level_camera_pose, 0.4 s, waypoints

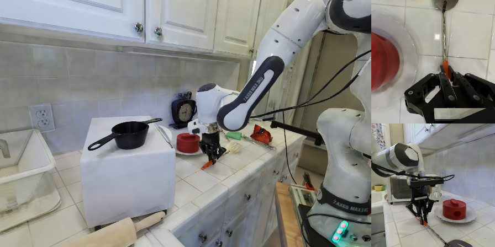R 144 403 750, 19 96 22, 75 1 -66, 14. Camera 417, 2 30 95, 100 -6 0
R536601437519596522575501434014

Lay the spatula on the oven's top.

R545559430519596522575501434000
